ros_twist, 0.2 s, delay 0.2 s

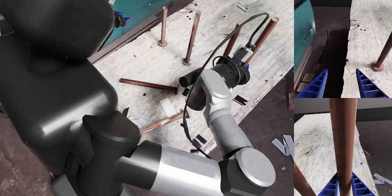R 588 -216 222, 96 0 -27, -1 -100 -4, 22. L 455 345 184, 92 13 -37, 14 -99 -1, 51. Camera -13 -351 824, 33 39 -86, 75 -66 -1

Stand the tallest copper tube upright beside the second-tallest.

right_twist: {linear: {x: -0.005, y: 0.008, z: -0.061}, angular: {x: 0.02, y: 0.01, z: 0.02}}
right_gripper: {position: 0.000}
left_twist: {linear: {x: 0.000, y: 0.000, z: 0.000}, angular: {x: 0.00, y: 0.00, z: 0.00}}
left_gripper: {position: 0.052}
